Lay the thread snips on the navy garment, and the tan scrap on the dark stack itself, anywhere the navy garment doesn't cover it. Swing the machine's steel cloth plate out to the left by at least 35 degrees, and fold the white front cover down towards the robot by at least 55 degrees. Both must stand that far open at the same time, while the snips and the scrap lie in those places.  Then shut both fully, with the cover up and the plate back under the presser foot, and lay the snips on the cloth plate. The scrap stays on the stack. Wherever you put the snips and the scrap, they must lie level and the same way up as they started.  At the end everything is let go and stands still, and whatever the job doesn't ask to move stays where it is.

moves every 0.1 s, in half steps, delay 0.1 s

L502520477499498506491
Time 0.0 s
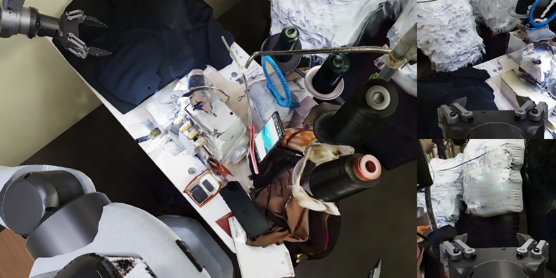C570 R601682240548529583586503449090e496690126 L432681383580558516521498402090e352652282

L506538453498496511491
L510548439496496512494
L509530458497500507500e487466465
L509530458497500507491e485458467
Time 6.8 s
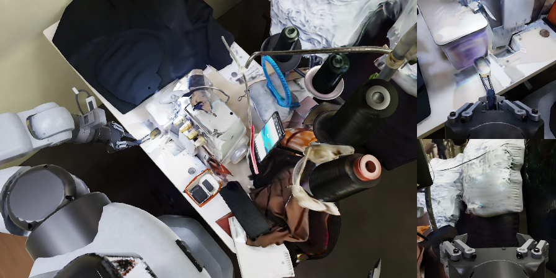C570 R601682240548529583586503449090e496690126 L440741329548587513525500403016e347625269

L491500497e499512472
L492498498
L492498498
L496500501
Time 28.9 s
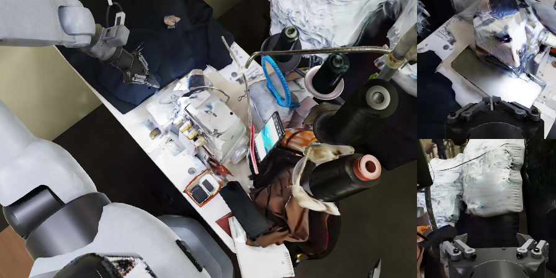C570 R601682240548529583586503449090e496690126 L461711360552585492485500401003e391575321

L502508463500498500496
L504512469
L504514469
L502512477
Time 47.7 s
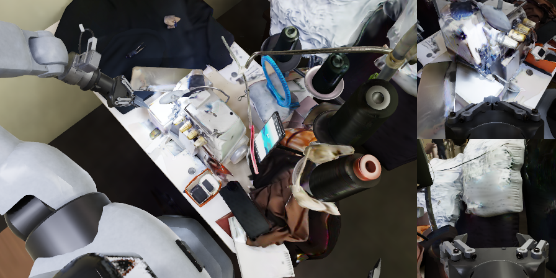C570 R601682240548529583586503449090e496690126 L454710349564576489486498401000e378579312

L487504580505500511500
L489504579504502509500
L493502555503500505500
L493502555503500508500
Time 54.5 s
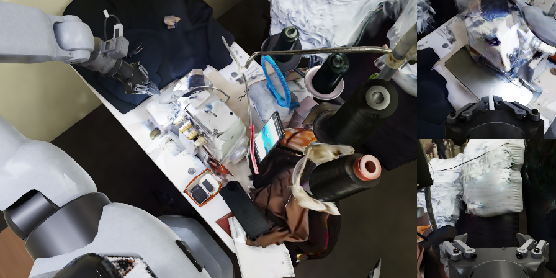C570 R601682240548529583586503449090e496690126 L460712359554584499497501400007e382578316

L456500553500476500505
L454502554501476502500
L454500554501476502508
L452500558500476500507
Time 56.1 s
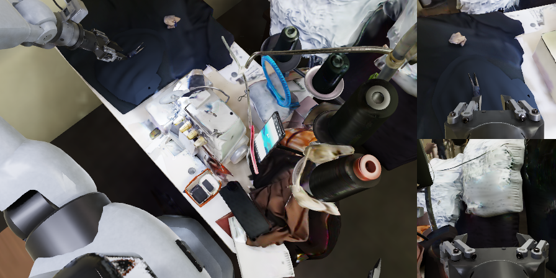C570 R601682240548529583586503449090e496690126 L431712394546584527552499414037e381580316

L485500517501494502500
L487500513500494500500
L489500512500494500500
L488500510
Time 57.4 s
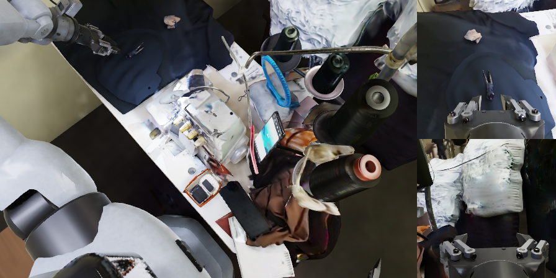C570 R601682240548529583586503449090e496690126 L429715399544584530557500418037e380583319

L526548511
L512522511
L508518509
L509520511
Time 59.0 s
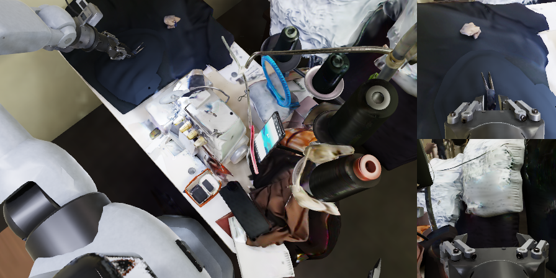C570 R601682240548529583586503449090e496690126 L435727404544585531557500418015e379594325

L502502499500500500485
L502500499500500500485
L502500499500500500485
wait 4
L502470499
L501440497
L508426490
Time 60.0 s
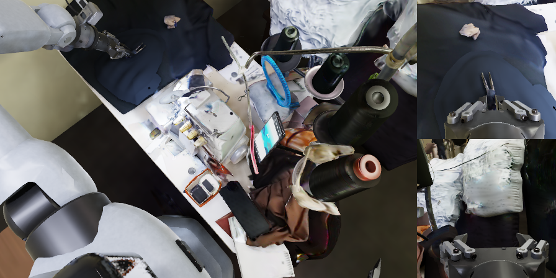C570 R601682240548529583586503449090e496690126 L435720403543585531558500418015e380589323

L515436479
L524458453499504498490
L527474439
L522488445
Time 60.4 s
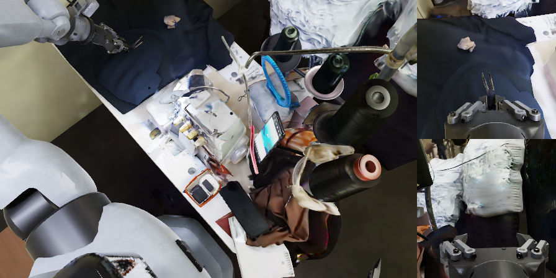C570 R601682240548529583586503449090e496690126 L438712396544584530557500418015e381581317

L523492444500502500490
L525494439500504500490
L531496430e513470480
L529496431e514470481
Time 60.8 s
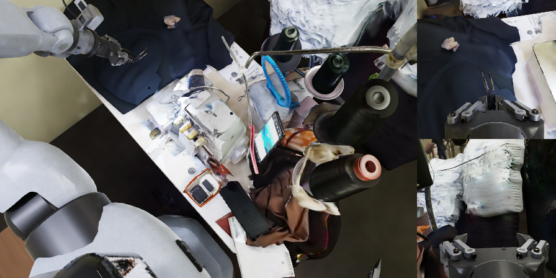C570 R601682240548529583586503449090e496690126 L443710385545584530555500417015e382576313

L529496427498504501490
L528496429
L530496433
L535498432499502498490
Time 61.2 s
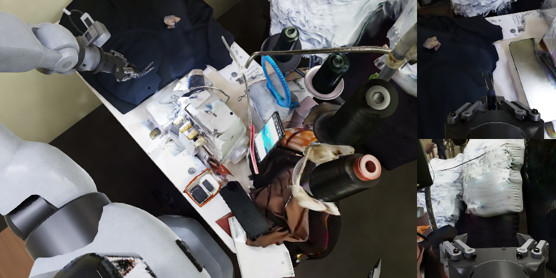C570 R601682240548529583586503449090e496690126 L449710371544585529554500416015e383571309

L532500436
L535502444
L537504450
L539502453
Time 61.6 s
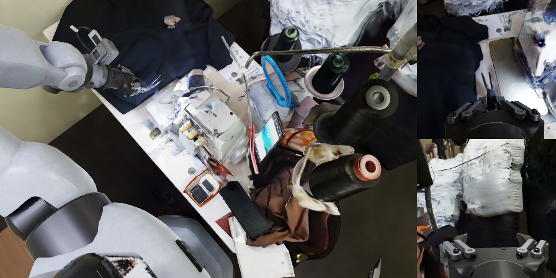C570 R601682240548529583586503449090e496690126 L455710360545585529554500416015e384570308

L525502469500502500490
L519508478
L515514483
L516514480
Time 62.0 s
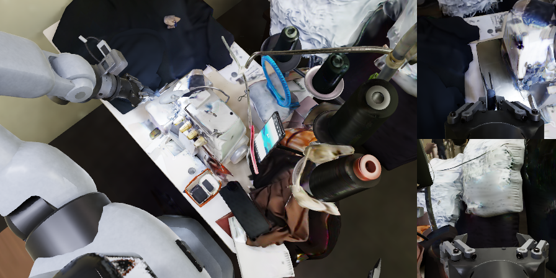C570 R601682240548529583586503449090e496690126 L459712355545585528553500415015e383571309

L515510486
L512508490e507504515
L507506493e507500510
L502508496
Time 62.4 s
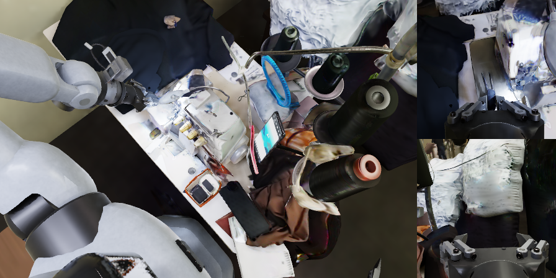C570 R601682240548529583586503449090e496690126 L461714353545585528553500415015e384573312

L502510499
L503512501
L499512503
L501506504
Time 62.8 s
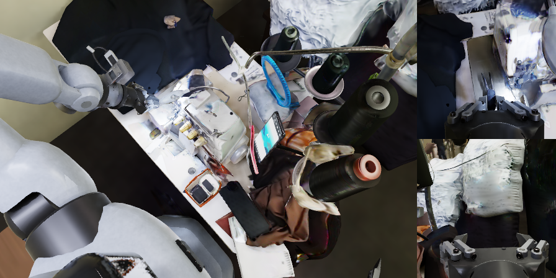C570 R601682240548529583586503449090e496690126 L462716352545585528553500415015e384574314

L498502504
L498502504
L498502504
L498500504
L498500504
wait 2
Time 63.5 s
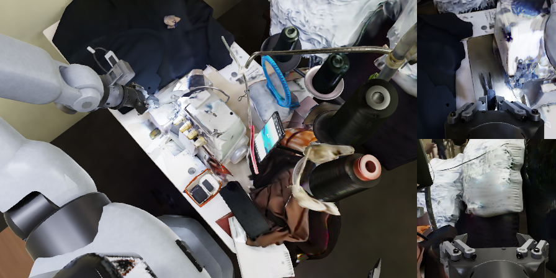C570 R601682240548529583586503449090e496690126 L462716353545585528553500415015e384575314

L501500502500500500519
L500500500500500500519
L500500500500502500517
L500500500500502500505
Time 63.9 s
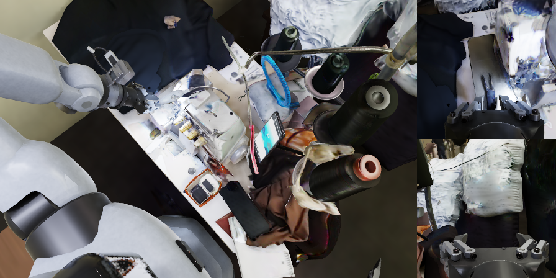C570 R601682240548529583586503449090e496690126 L462716353545585528553500415033e384574314

hold
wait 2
L487482492
L474462486
L462452489
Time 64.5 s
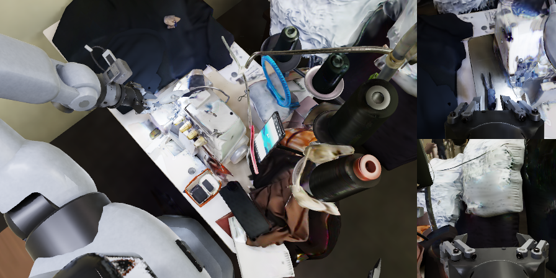C570 R601682240548529583586503449090e496690126 L459712352545585528552500415033e385570309

L455454493
L441452508500498500517
L433450518500498500517
L424448530503498501525
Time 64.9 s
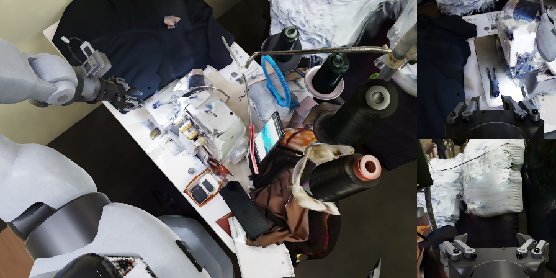C570 R601682240548529583586503449090e496690126 L447701352546585527552499415050e388560295

L424448533503498501516
L451468524503498501509
L481488515
hold
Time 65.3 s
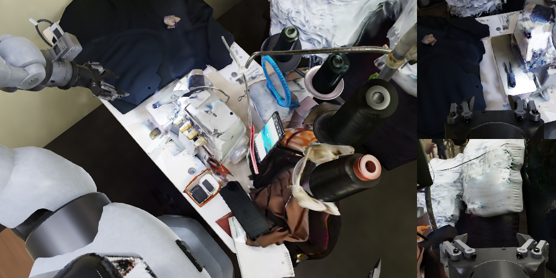C570 R601682240548529583586503449090e496690126 L439696356545585528553500415062e389556287

hold
hold
hold
hold
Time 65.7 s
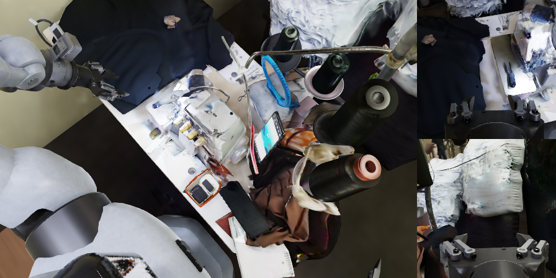C570 R601682240548529583586503449090e496690126 L439696356545585528553500415062e389556287

hold
hold
hold
hold
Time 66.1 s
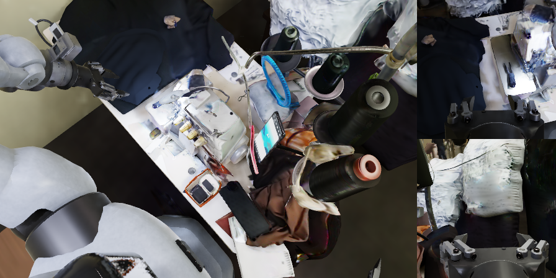C570 R601682240548529583586503449090e496690126 L439696356545585528553500415062e389556287

hold
hold
hold
hold
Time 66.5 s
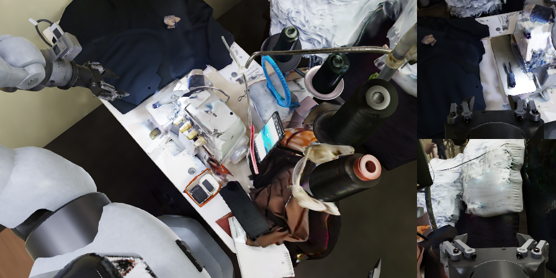C570 R601682240548529583586503449090e496690126 L439696356545585528553500415062e389556287

done
